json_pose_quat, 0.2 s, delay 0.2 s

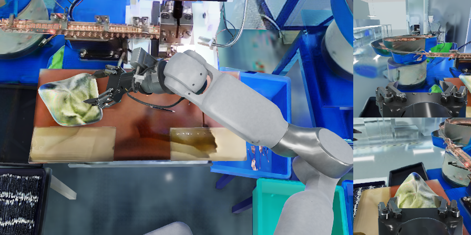R 583 -37 112, 41 74 -53, 88 -48 0, 72. L 534 307 158, 92 -29 -26, -31 -95 -1, 88. Camera 146 -63 866, 34 -20 -92, -37 -93 7
{"right": {"position": [0.583, -0.037, 0.112], "rotation": [0.247, -0.751, -0.447, -0.418], "gripper": 0.072}, "left": {"position": [0.534, 0.307, 0.158], "rotation": [0.092, 0.784, -0.126, 0.601], "gripper": 0.088}}

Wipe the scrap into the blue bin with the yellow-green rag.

{"right": {"position": [0.591, -0.031, 0.113], "rotation": [0.248, -0.751, -0.455, -0.410]}}
